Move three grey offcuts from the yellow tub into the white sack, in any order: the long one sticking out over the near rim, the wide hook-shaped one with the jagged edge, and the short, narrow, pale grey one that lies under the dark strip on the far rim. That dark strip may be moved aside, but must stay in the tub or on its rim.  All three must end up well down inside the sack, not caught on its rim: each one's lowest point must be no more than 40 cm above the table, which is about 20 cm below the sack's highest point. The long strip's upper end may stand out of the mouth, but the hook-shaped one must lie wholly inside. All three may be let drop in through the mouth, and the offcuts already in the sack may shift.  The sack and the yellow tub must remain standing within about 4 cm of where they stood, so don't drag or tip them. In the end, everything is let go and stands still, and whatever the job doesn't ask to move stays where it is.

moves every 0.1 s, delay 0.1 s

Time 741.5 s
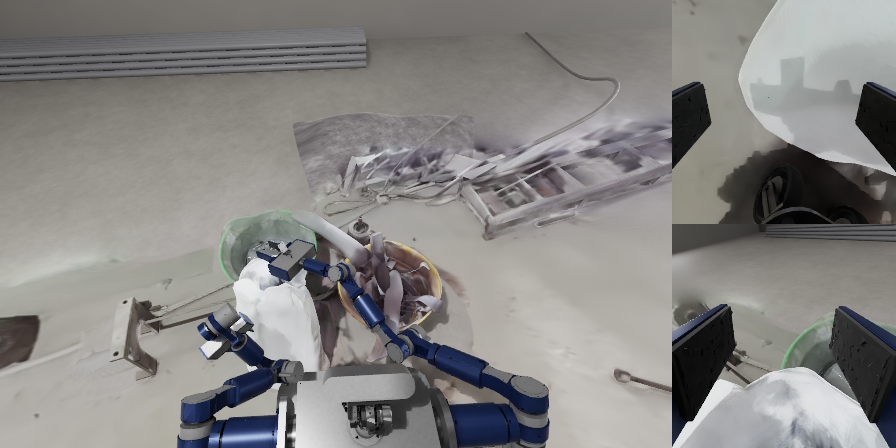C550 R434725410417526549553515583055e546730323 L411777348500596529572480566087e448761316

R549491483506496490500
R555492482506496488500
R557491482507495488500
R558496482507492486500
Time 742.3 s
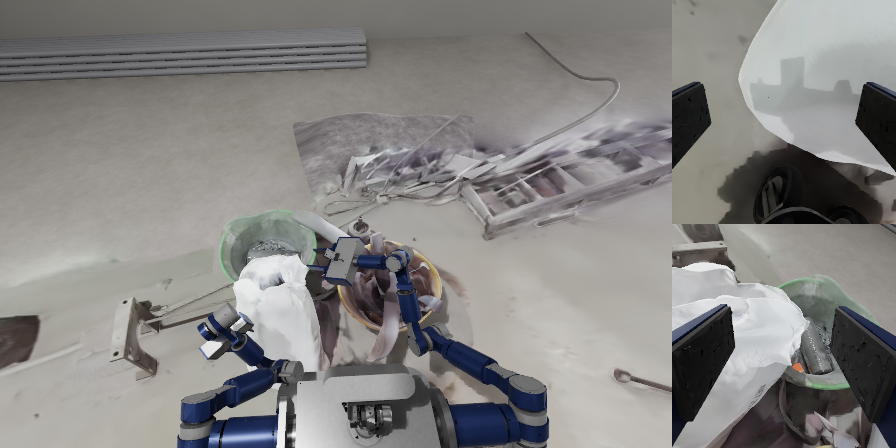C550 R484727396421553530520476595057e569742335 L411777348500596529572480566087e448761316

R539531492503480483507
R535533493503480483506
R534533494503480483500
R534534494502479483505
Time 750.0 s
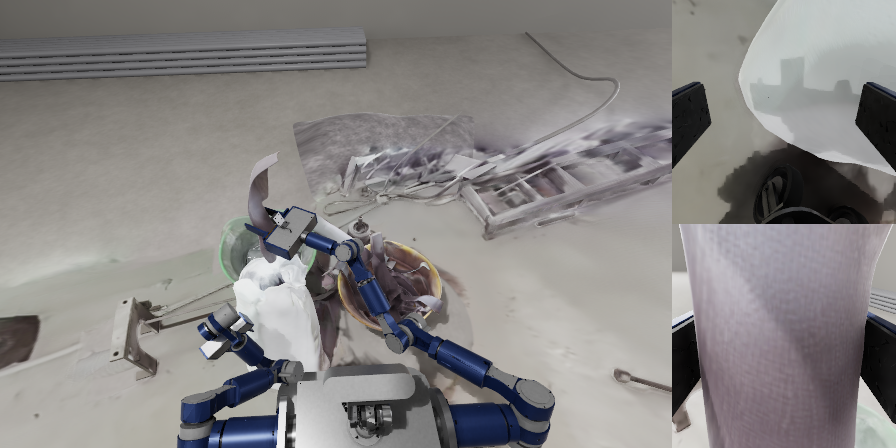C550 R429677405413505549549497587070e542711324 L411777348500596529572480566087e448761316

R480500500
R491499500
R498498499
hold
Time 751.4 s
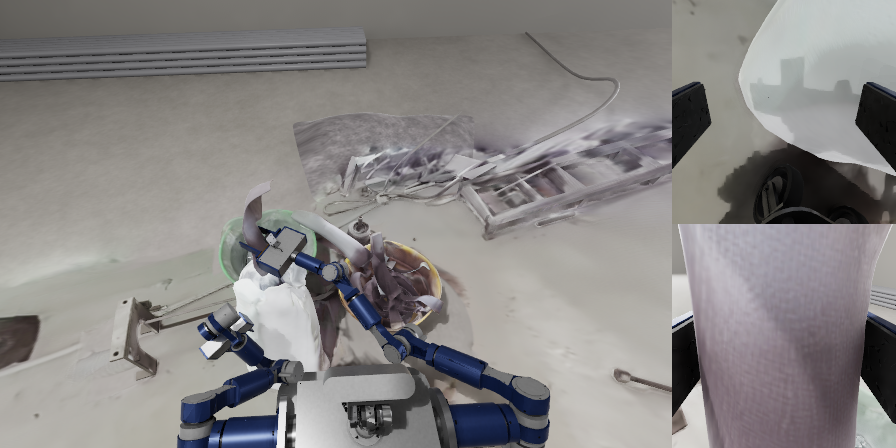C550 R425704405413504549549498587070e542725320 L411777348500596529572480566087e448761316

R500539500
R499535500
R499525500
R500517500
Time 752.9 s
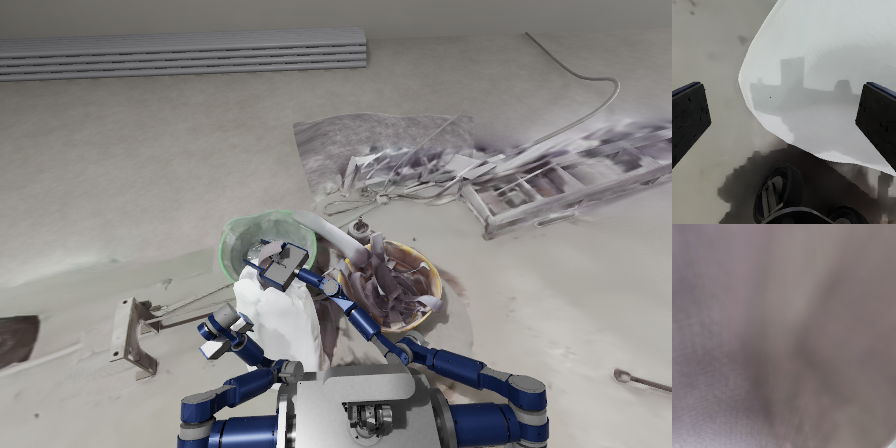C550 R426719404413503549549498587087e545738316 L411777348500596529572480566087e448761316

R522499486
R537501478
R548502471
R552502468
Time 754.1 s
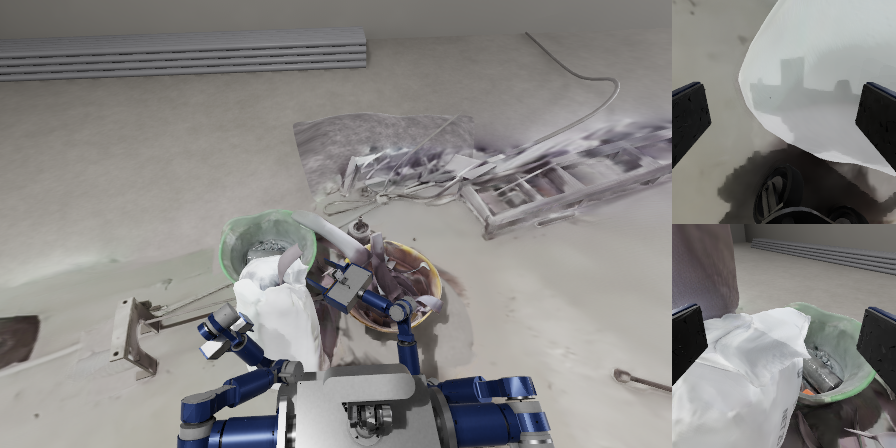C550 R487736395426527562564502577087e559766298 L411777348500596529572480566087e448761316

R542538530490512490500
R542539529491512491500
R542540527490511492500
R542542524491511492500
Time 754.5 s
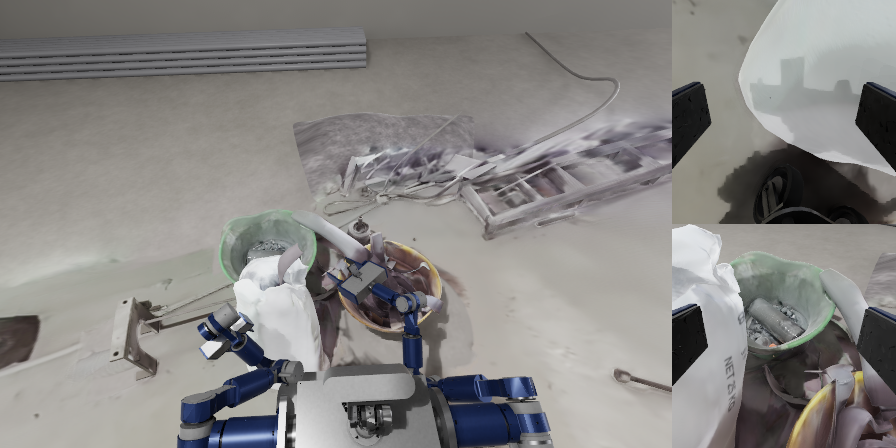C550 R503751407440543568576502565087e561766301 L411777348500596529572480566087e448761316

R542542523492512493500
R542544520492512495500
R542545517493512496500
R543547516494512497500
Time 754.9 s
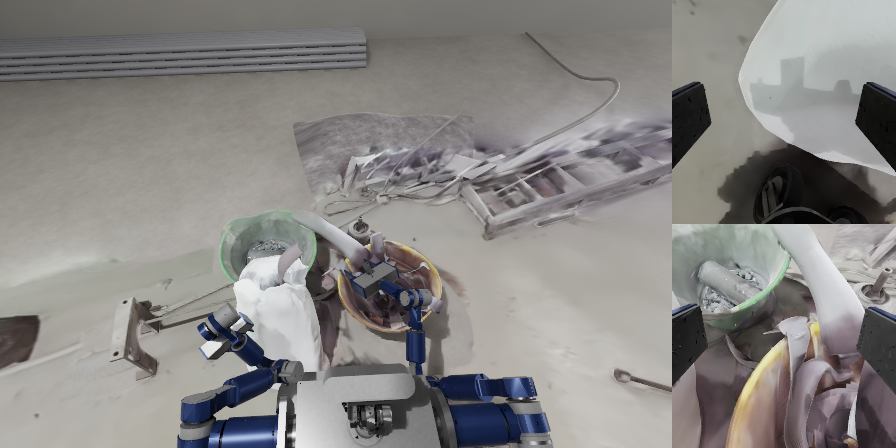C550 R520770417458555572586501550087e563767303 L411777348500596529572480566087e448761316

R542547514494512498500
R542548513494512498500
R542547513494512497500
R541547514494512497500
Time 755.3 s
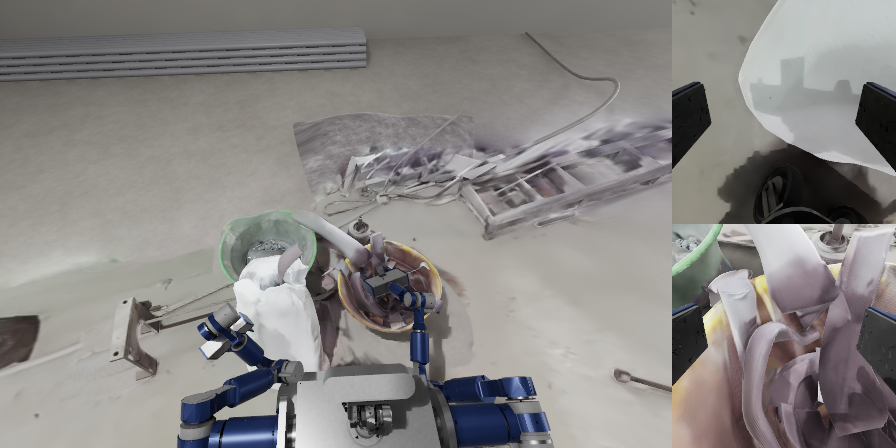C550 R541793424475564573595501531087e567770303 L411777348500596529572480566087e448761316

R539546515495511498500
R528543518496509499500
R518539521497507499500
R509534523498504499500
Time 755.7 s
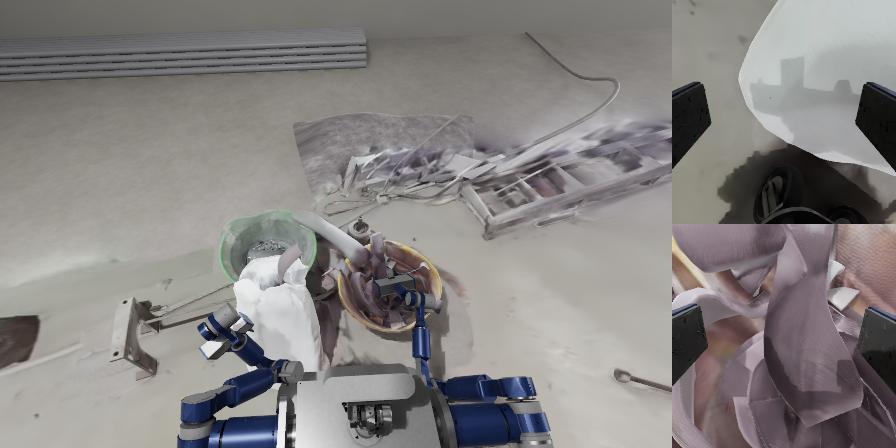C550 R551812433486569571598501519087e570769307 L411777348500596529572480566087e448761316

R503531525498502499500
R501522520
R501514514500502500500
R500507507
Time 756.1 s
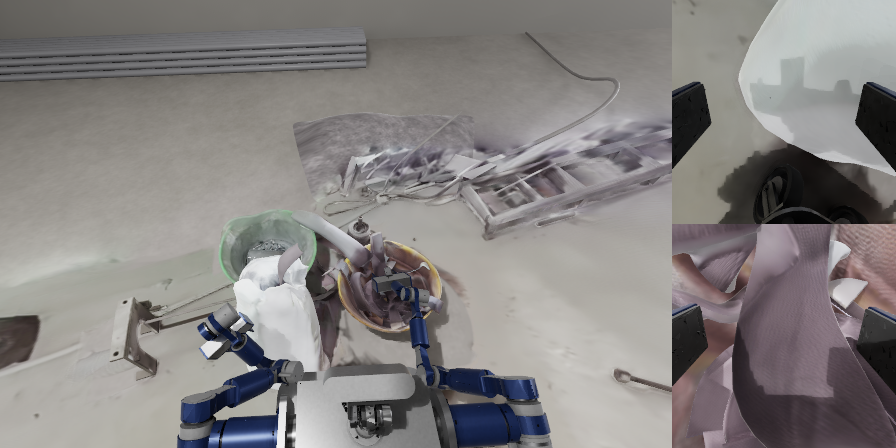C550 R551820440488570570599500516087e571767313 L411777348500596529572480566087e448761316

R500502502
hold
hold
hold
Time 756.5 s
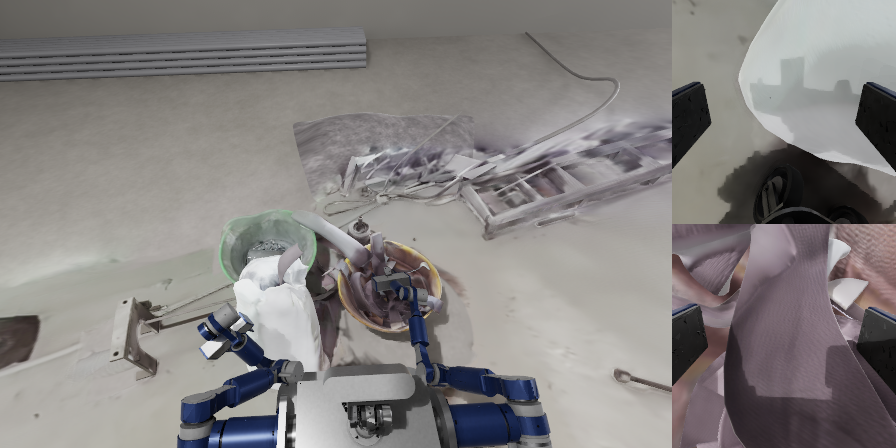C550 R551821442488570570599500517087e572765317 L411777348500596529572480566087e448761316

R499506510500499499500
R499513520
R500516523
R499518522
R499513517
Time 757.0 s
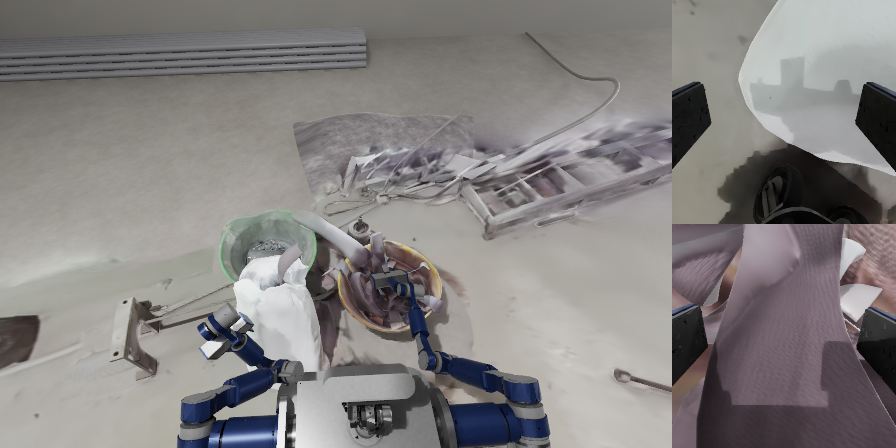C550 R550829450488570570599500517087e575759326 L411777348500596529572480566087e448761316

R500509512
R500504507500500500460
R501500502500500500460
R500500500500500500460
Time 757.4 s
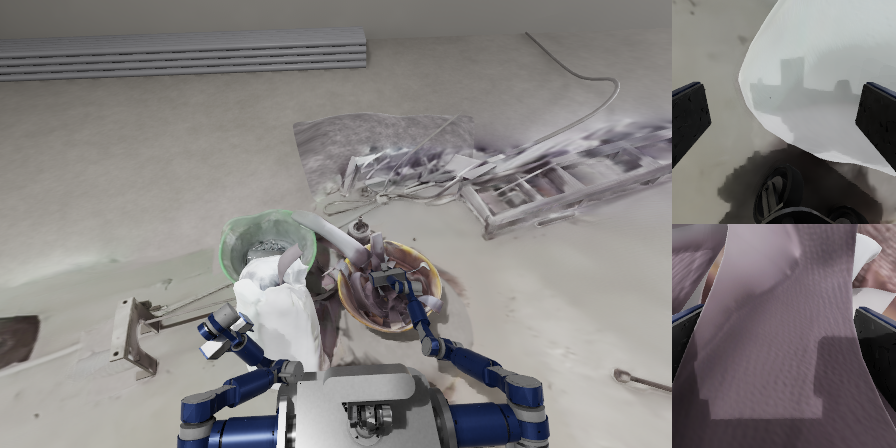C550 R550831452488570570599499517077e577755331 L411777348500596529572480566087e448761316

R500500500500500500460
R500500500500500500460
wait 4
R503488500499500500490
R505476500497500500490
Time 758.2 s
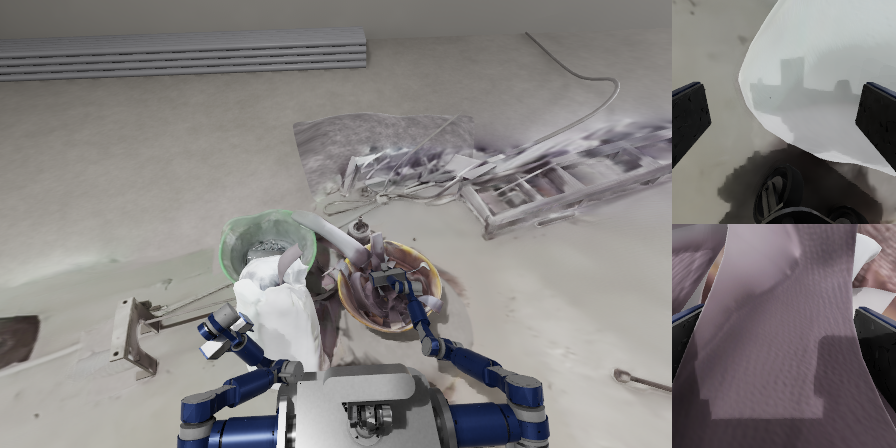C550 R551829452489571569599499517076e577755331 L411777348500596529572480566087e448761316

R515473502497500498490
R525475502497500496490
R538484503500500495490
R547492504501500493490
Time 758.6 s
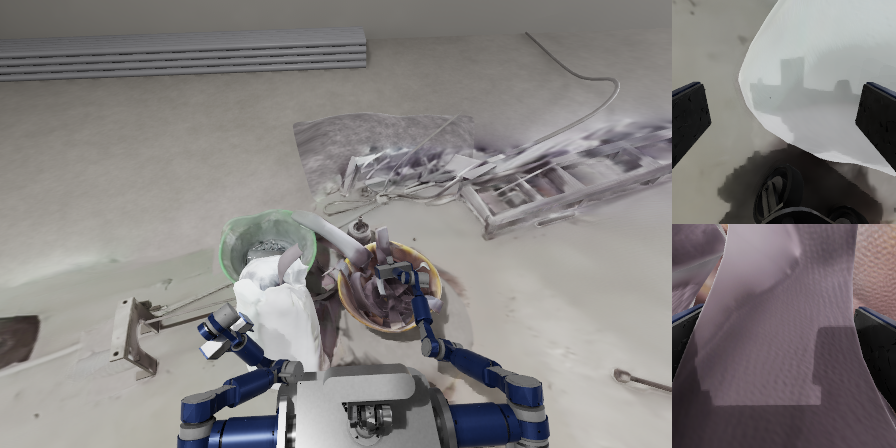C550 R564818454493573568598493517076e579757330 L411777348500596529572480566087e448761316

R547498503502500492490
R544500503503500492490
R530512500506500492490
R516522498509499491490
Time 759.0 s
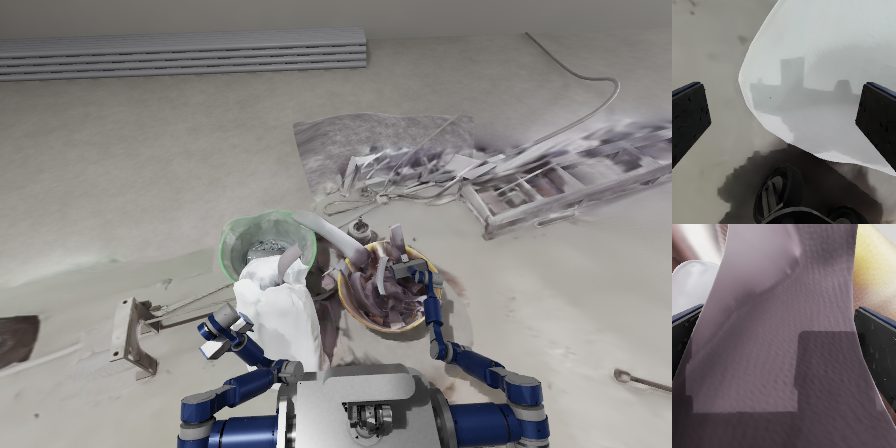C550 R579821456502567574597480516077e585762327 L411777348500596529572480566087e448761316

R508524495508499492490
R506522494506499494490
R504517494504500496490
R503515493502500497490
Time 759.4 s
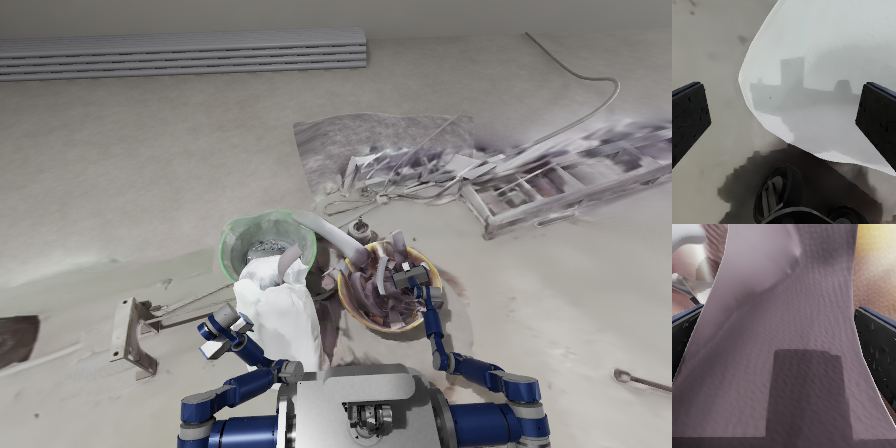C550 R582830453506562579595472515077e586766323 L411777348500596529572480566087e448761316

R501507496501500498514
R500502499500500499511
R500499501501500500506
hold
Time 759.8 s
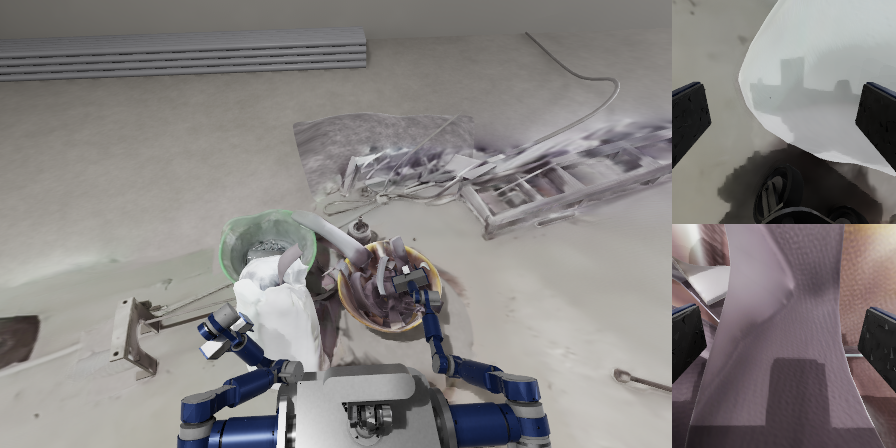C550 R582831453507560580594469515088e586768321 L411777348500596529572480566087e448761316

hold
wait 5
R498491492
R496482485
R488479479499500502500
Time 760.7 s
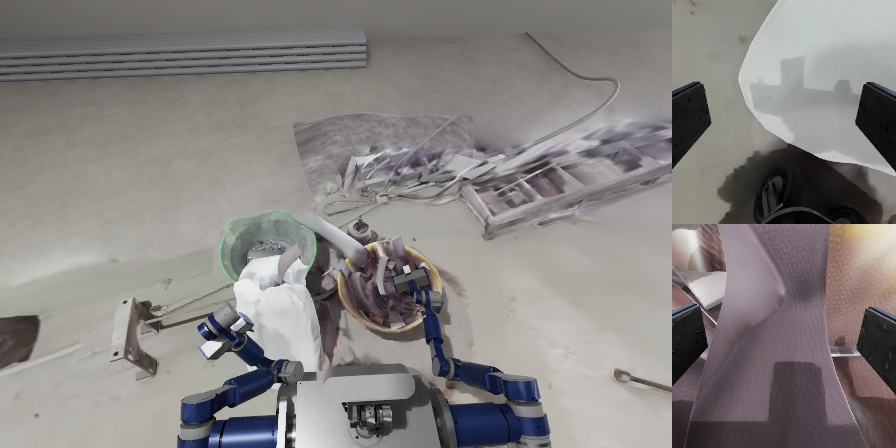C550 R581825449507560580594470514087e583770316 L411777348500596529572480566087e448761316

R482476475498500503500
R468485480497500508485
R456496487496499512485
R452500490495499514483
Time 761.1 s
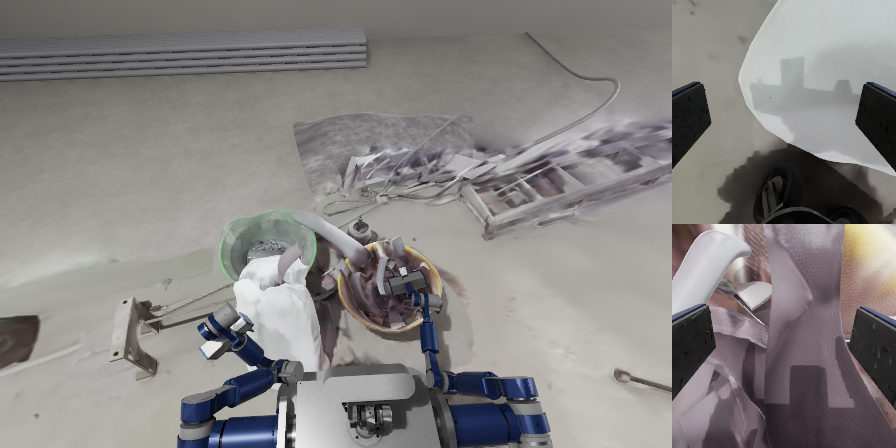C550 R569820441500564577597481516074e578772310 L411777348500596529572480566087e448761316

R452500491495500514486
R461509496497500511490
R470518500498499508493
R485519502499500504500
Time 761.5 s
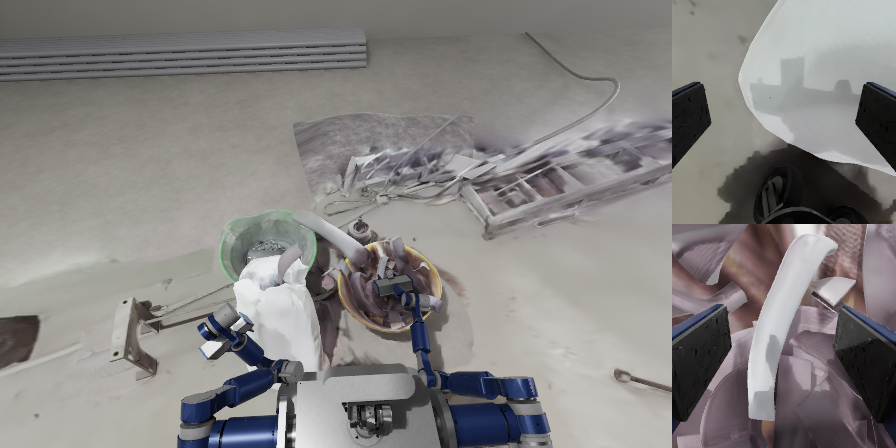C550 R552825438488568573598498518057e572769310 L411777348500596529572480566087e448761316

R495516504
R499509502
R500502500
hold
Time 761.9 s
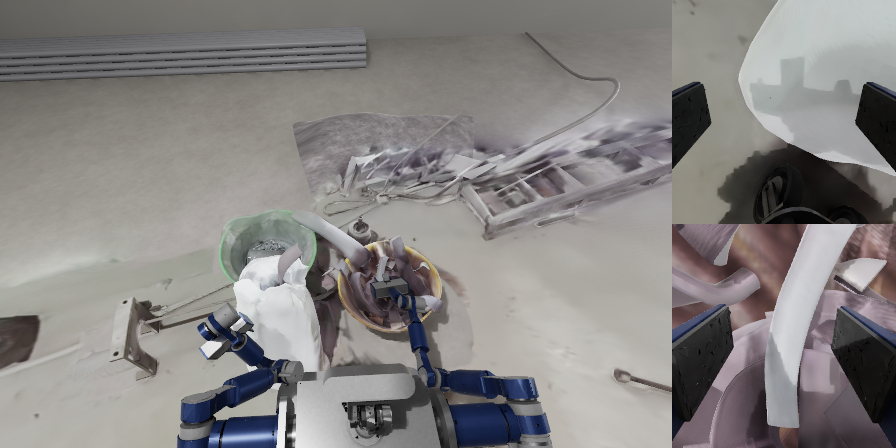C550 R550829439488568572599500517056e573769312 L411777348500596529572480566087e448761316

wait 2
R501509502
R502518504500499499500
R502522508
R502523512
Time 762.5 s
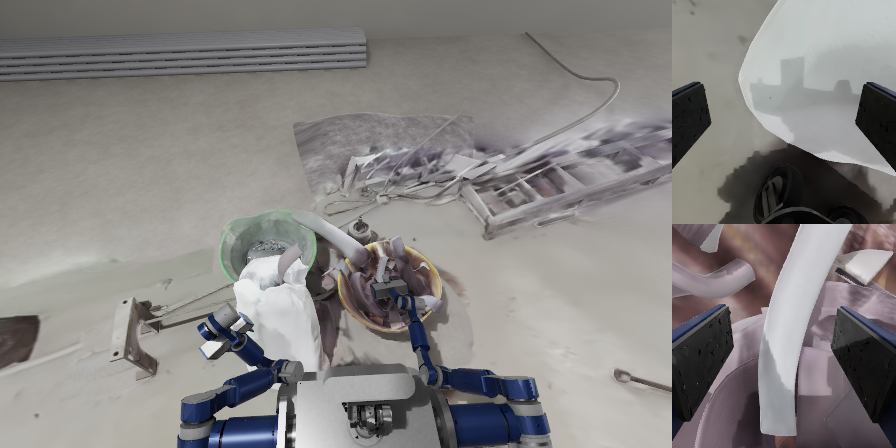C550 R551835441488568572598499518056e575767315 L411777348500596529572480566087e448761316

R501516512
R500510511
R499507509
R499506508
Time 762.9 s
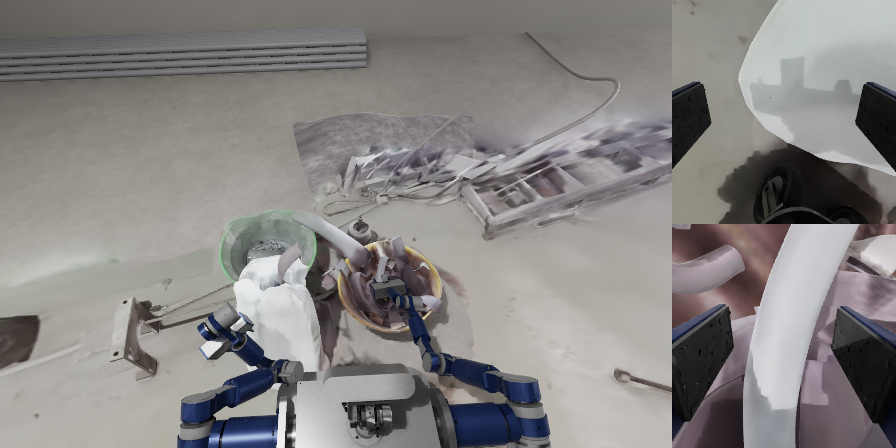C550 R550841445488568572598499518056e578763323 L411777348500596529572480566087e448761316

R500503504500500500460
R500500500500500500460
R500500500500500500463
R503500501500501500464
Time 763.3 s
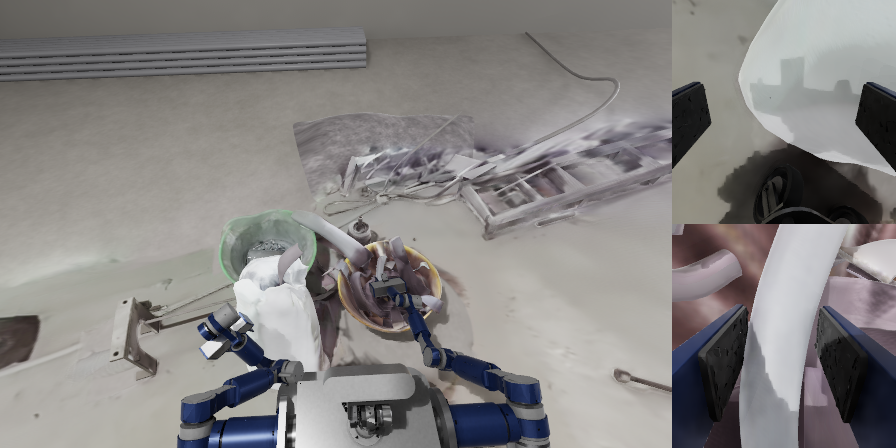C550 R550841446488567573598499518037e578761325 L411777348500596529572480566087e448761316

R501500500500500500464
hold
hold
hold
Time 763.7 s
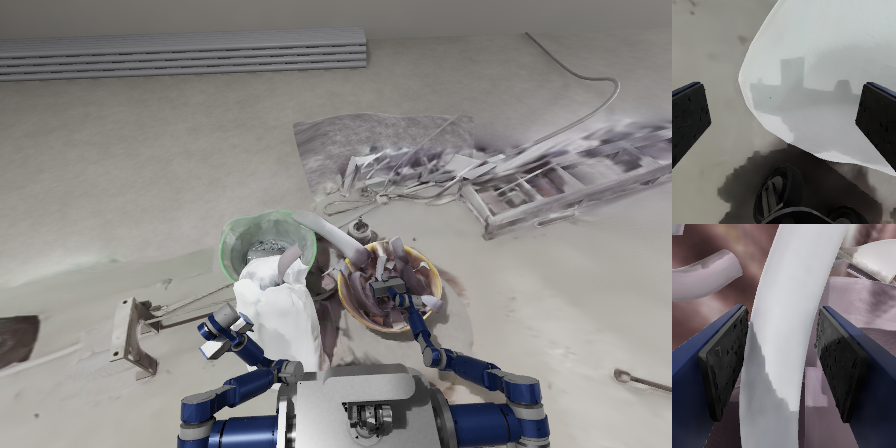C550 R550841446488568573598499518037e578762325 L411777348500596529572480566087e448761316

hold
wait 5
R499491498
R499482495
R498476493
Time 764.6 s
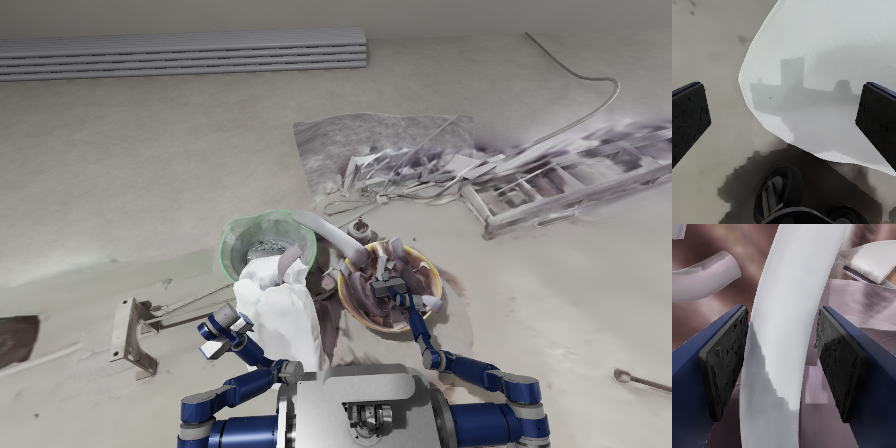C550 R551837445488568572598499517037e577763322 L411777348500596529572480566087e448761316

R497474492
R497480494
R498486496
R499493498
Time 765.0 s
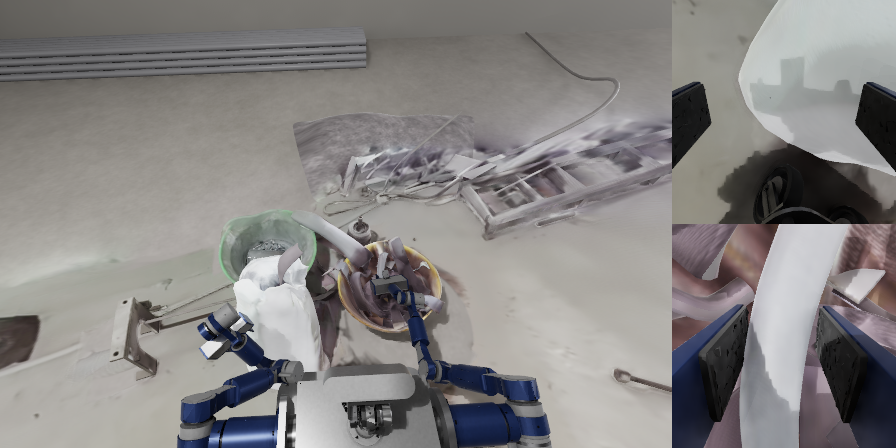C550 R550828443488568572598499517037e574766316 L411777348500596529572480566087e448761316

hold
hold
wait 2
R496488499502496497490
R492477498503492493490
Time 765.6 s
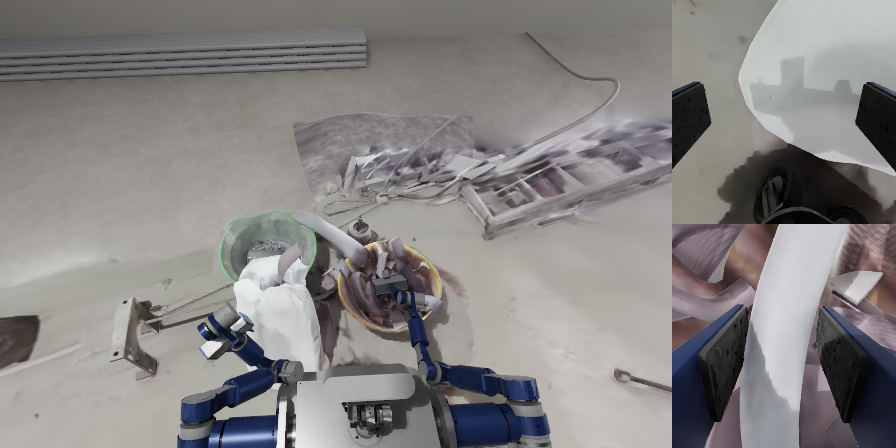C550 R549826442487567573598497520037e573767315 L411777348500596529572480566087e448761316

R486463496505488488490
R481451495508484485490
R479447494508482484490
R479446494508481483490
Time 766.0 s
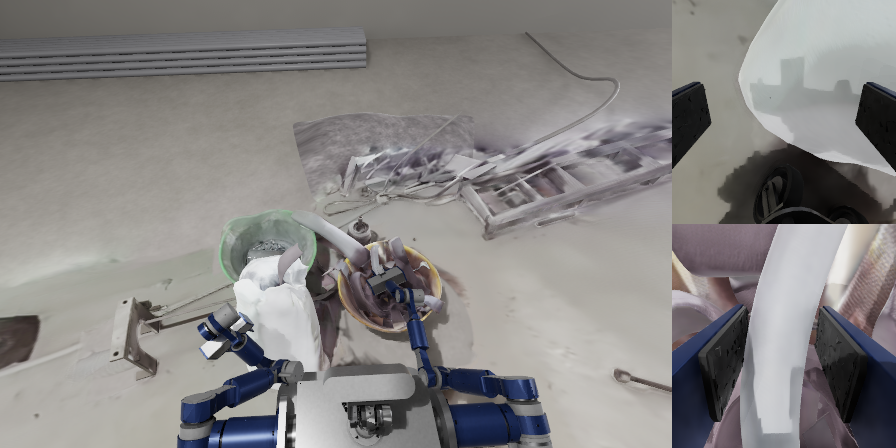C550 R542807440483562577588474540037e574769312 L411777348500596529572480566087e448761316

R479445494508481483490
R479444495508482483490
R479444495509482483490
R479443495509482483490
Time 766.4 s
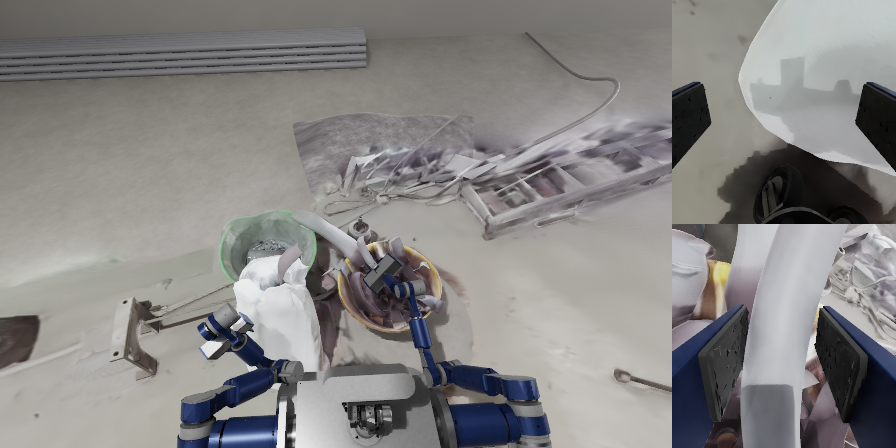C550 R533783437476557579563447557037e578767316 L411777348500596529572480566087e448761316

R479444495509482482490
R479444495510483482490
R479444495511484482490
R479444496512484482490
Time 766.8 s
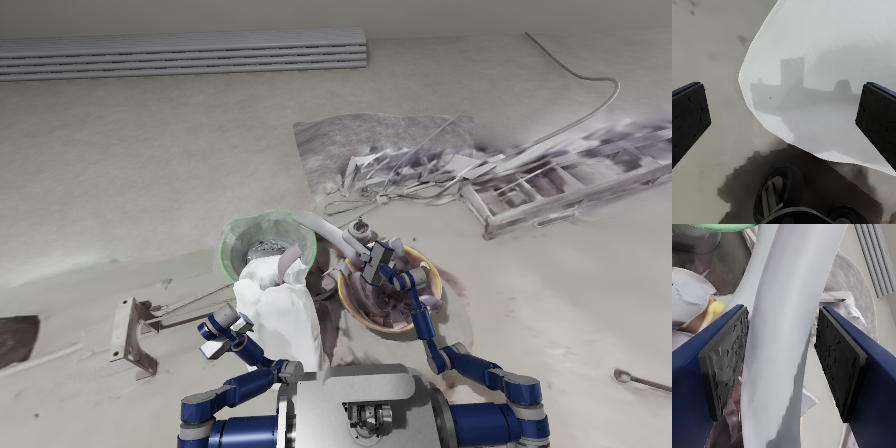C550 R523758434470551580529425559037e582761326 L411777348500596529572480566087e448761316

R480445496512485482490
R480446496513486482490
R480447496514487481490
R480447496514487481490
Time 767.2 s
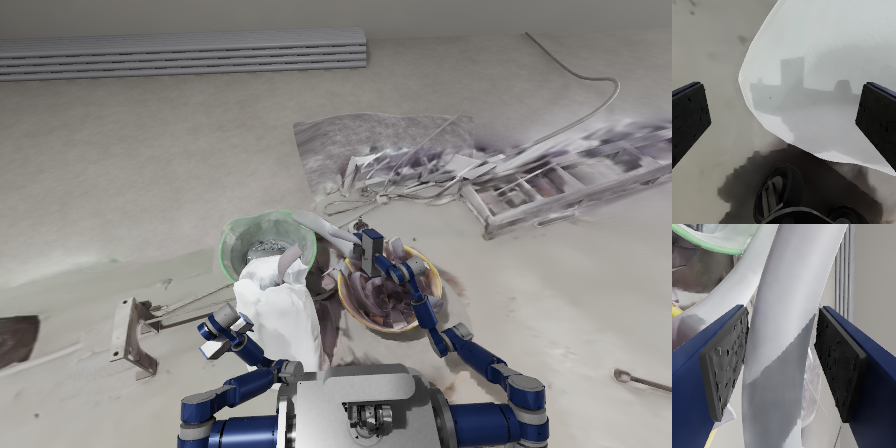C550 R515735432464543583493410544037e584750336 L411777348500596529572480566087e448761316

R479446496514487482490
R479446496514487482490
R479447496514487482490
R480447496514487482490
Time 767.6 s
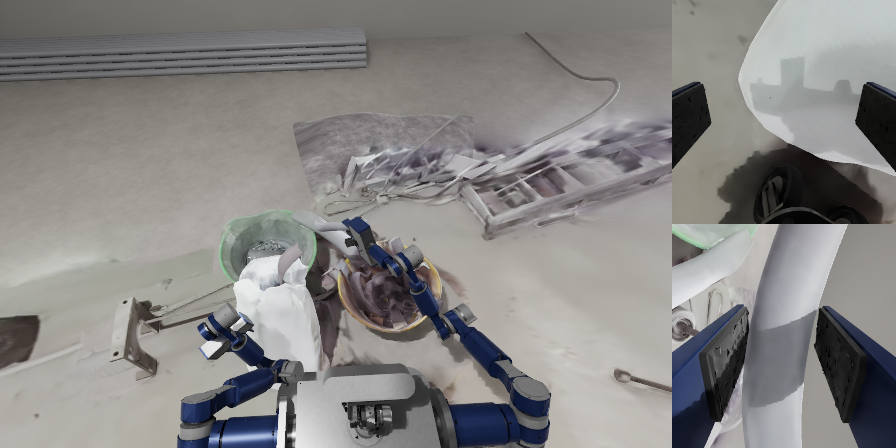C550 R505712430458535584461410518037e584735344 L411777348500596529572480566087e448761316

R480446496514486482490
R480446496514486482490
R478449495514487482490
R476450494514487482490
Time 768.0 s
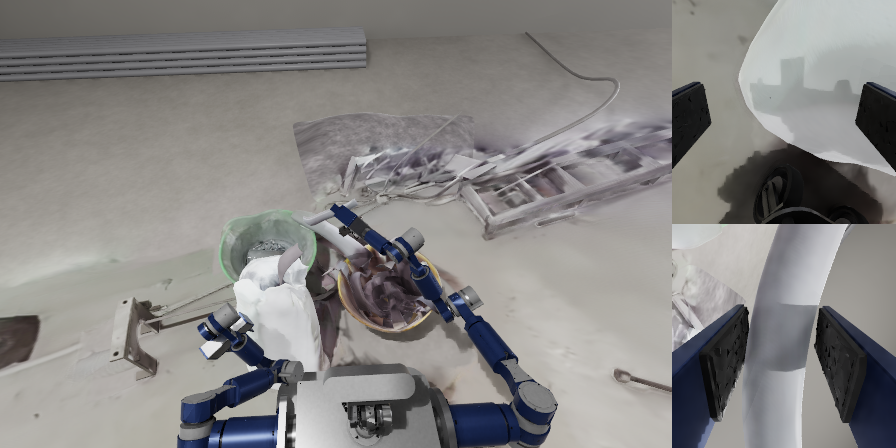C550 R495687428448529580434427484037e583715349 L411777348500596529572480566087e448761316

R470457494514487482490
R466463493515488482490
R459475491515489483490
R453484490514489484490
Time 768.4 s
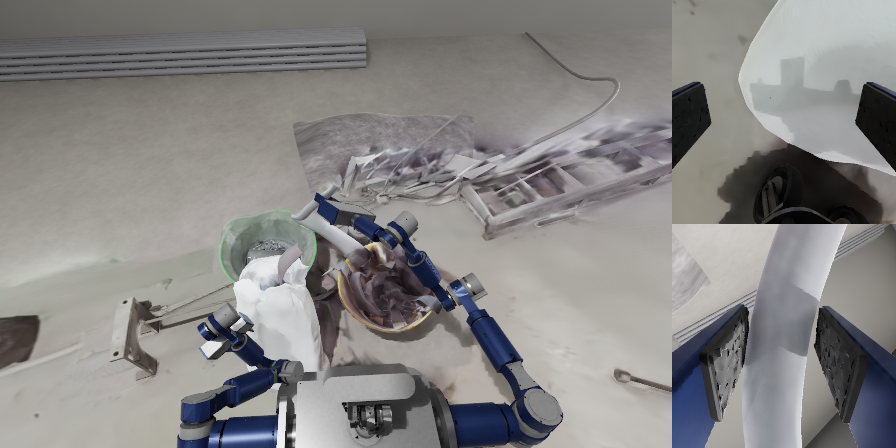C550 R482673425442525577424450459037e578702349 L411777348500596529572480566087e448761316

R448496489513490486490
R447507489512492488490
R448514489511493490490
R449519489510494491490
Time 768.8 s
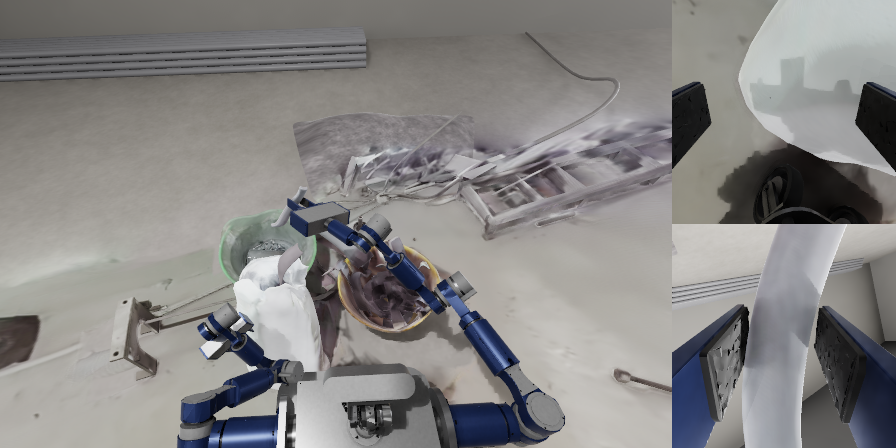C550 R459676419436522574423474441037e567697344 L411777348500596529572480566087e448761316

R450521490510495491490
R450522490510495492490
R456519491508495493490
R461516491507496494490e473482477
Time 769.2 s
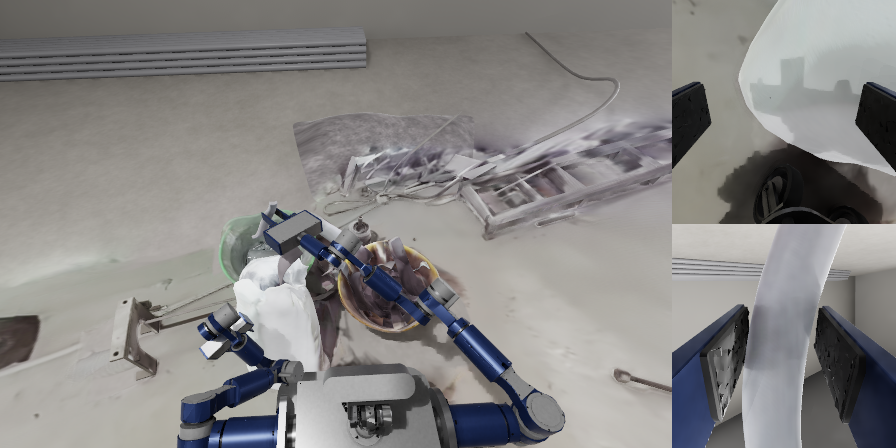C550 R437686414433519572427495432036e554694334 L411777348500596529572480566087e448761316

R472511493505498496490e479481479
R482507495503498497490
R490502497
R498501499
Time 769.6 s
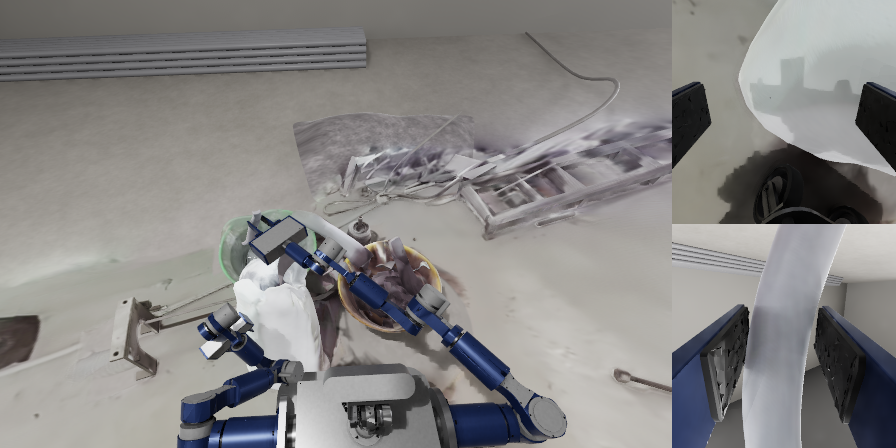C550 R431689413432519571428501431036e548690329 L411777348500596529572480566087e448761316

hold
hold
hold
hold
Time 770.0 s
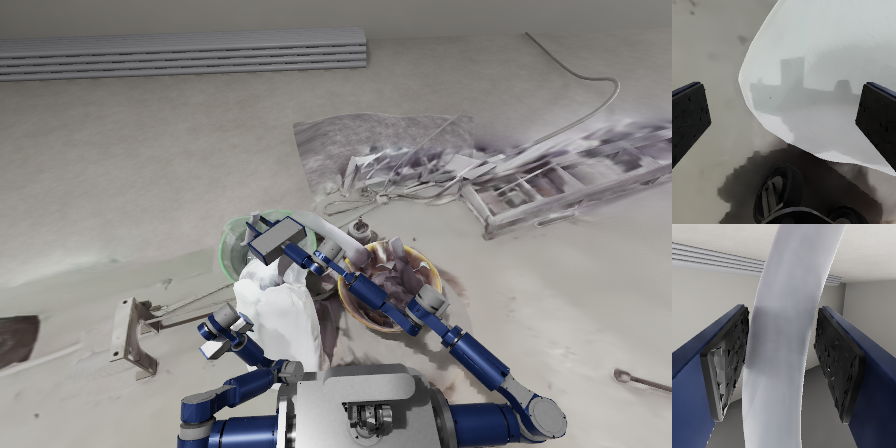C550 R430688412432518571428501430036e548689328 L411777348500596529572480566087e448761316

R500500500500500500540
R500500500500500500540
R500500501500500500538
R500500500500500500512
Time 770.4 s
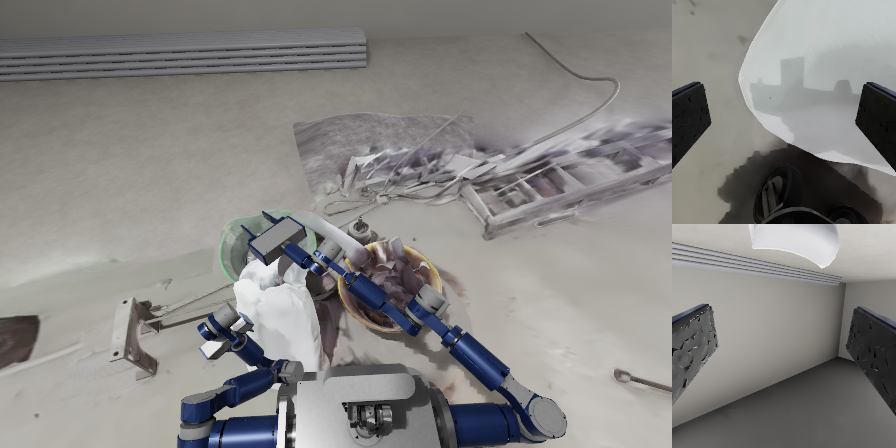C550 R430689412432518571428501430083e548690328 L411777348500596529572480566087e448761316

hold
hold
hold
hold
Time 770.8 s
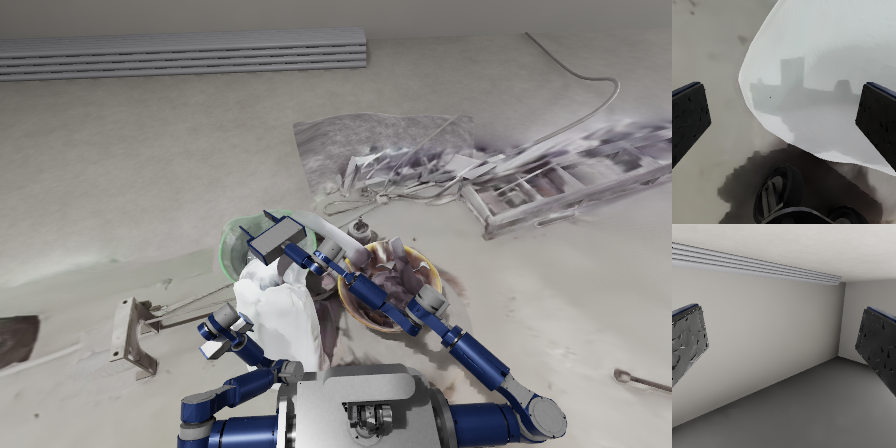C550 R430688412431518571428500430086e549690330 L411777348500596529572480566087e448761316

R511493500
R522486500
R538478502
R550474502
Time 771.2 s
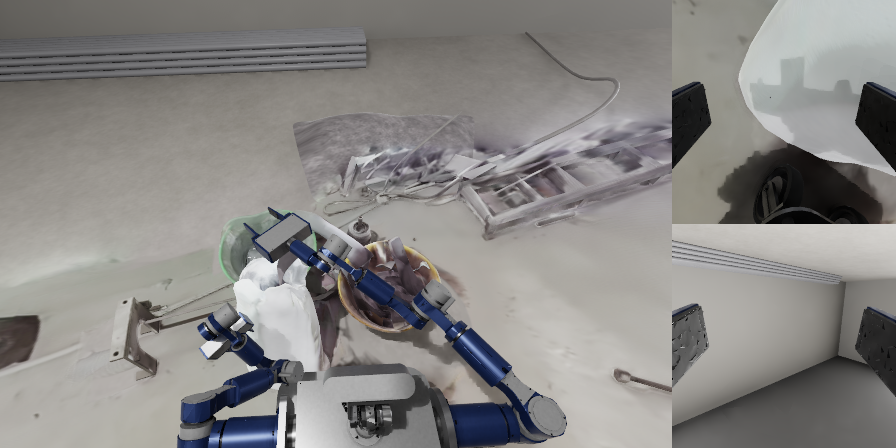C550 R439682412431518570429501430086e558691336 L411777348500596529572480566087e448761316

R559481504500504500500e553495527
R564487505500506500500e554494522
R565493506501507499500
R564499507500509500500
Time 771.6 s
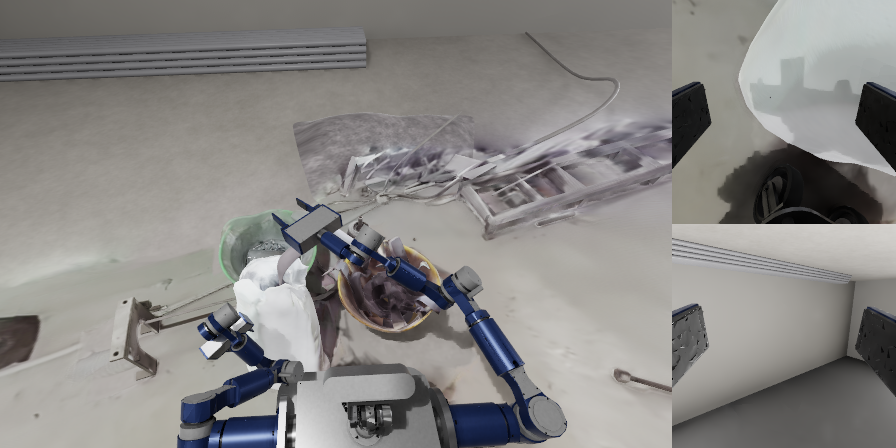C550 R465675414436517575424500435086e579692347 L411777348500596529572480566087e448761316

R555501506500508499500
R547500505500506499500
R533500503500504500500
R523501502500503500500
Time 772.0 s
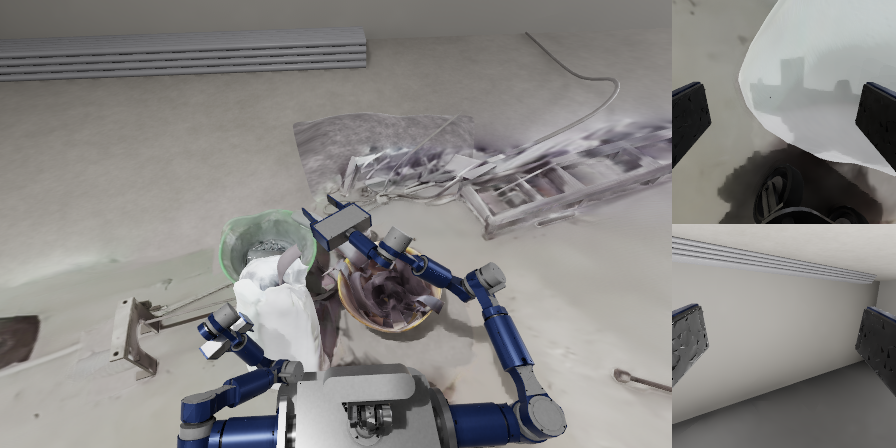C550 R486675417444518581418501443086e592692351 L411777348500596529572480566087e448761316

R511501501
R503500501
hold
hold
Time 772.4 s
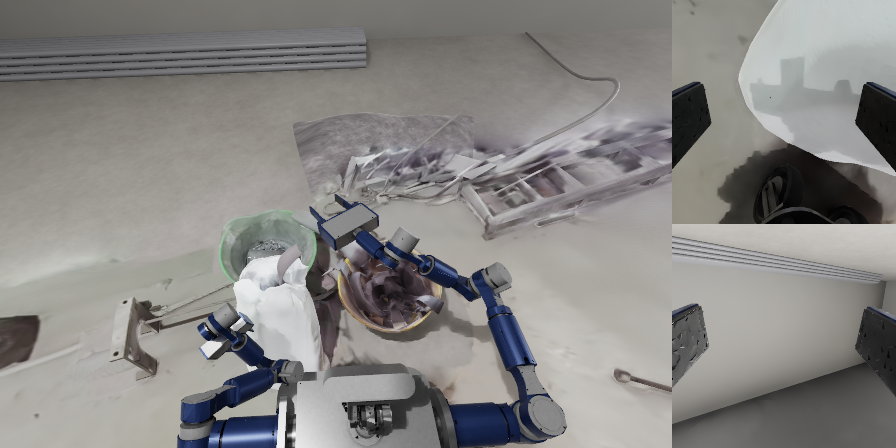C550 R488675418445518582417501444086e595693352 L411777348500596529572480566087e448761316

hold
hold
hold
hold
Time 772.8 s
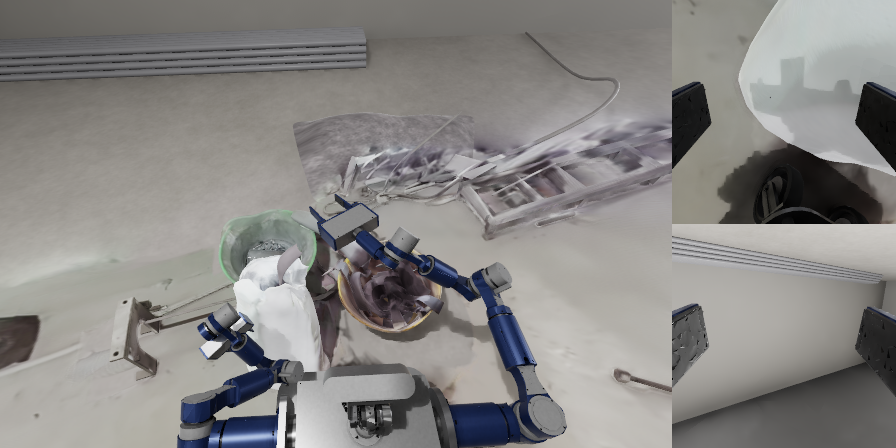C550 R488675418445518582417501444086e595693352 L411777348500596529572480566087e448761316

hold
hold
hold
hold
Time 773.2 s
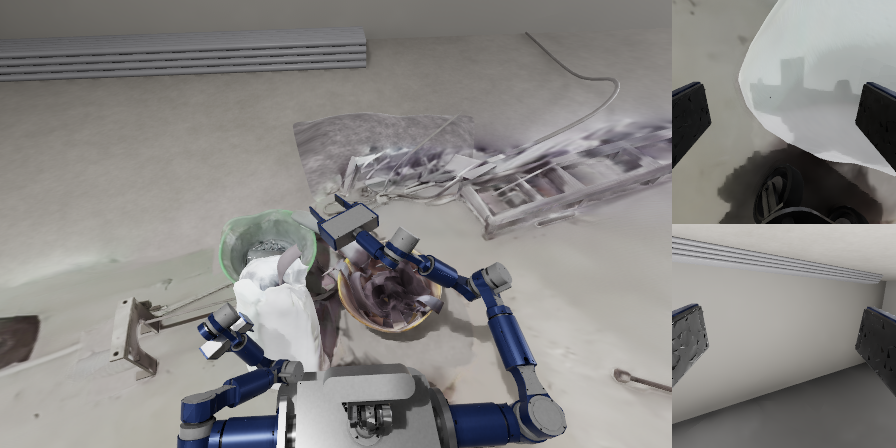C550 R488675418445518582417501444086e595693352 L411777348500596529572480566087e448761316

hold
hold
hold
hold
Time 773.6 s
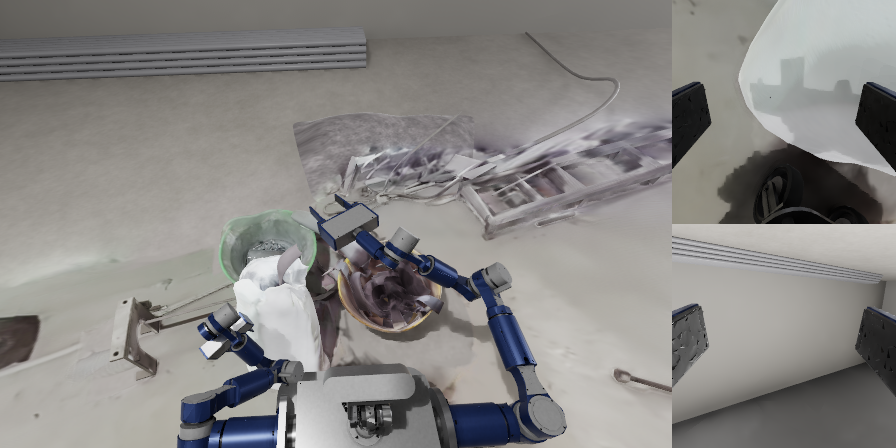C550 R488675418445518582417501444086e595693352 L411777348500596529572480566087e448761316

done
